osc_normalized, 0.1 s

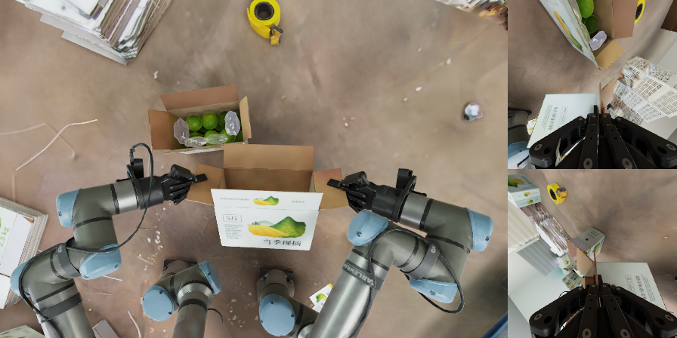R 455 -315 387, 22 80 -56, -75 -24 -62, 4. L 443 39 387, 27 -78 -56, 76 -19 62, 3. Camera 484 -145 1108, -1 6 -100, 7 -100 -6

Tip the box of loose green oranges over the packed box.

[0.024, 0.140, -0.010, 0.011, 0.040, 0.017, 1.00, -0.017, 0.138, -0.009, -0.018, 0.034, 0.044, 1.00]
